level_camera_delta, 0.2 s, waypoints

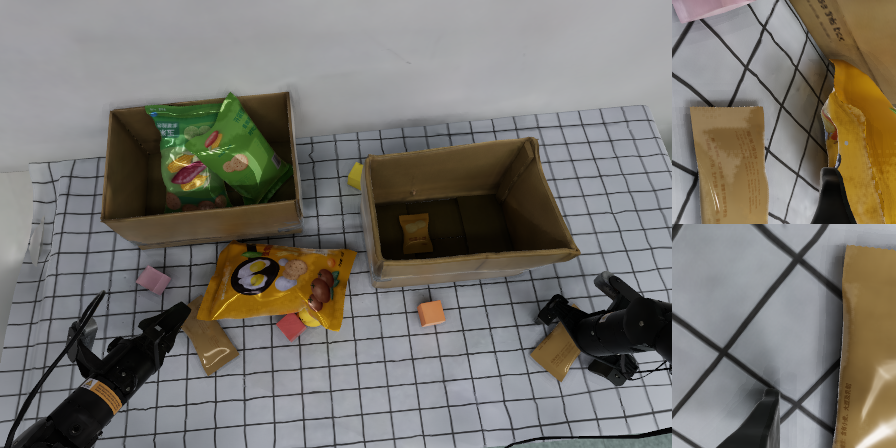R 403 745 72, 0 100 1, 70 1 -71, 100. L -236 654 95, 38 54 75, 49 -81 33, 43. Camera 759, 1 93 36, 100 -1 0

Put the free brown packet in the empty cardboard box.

R497502501500500500460 L500508508499487481499
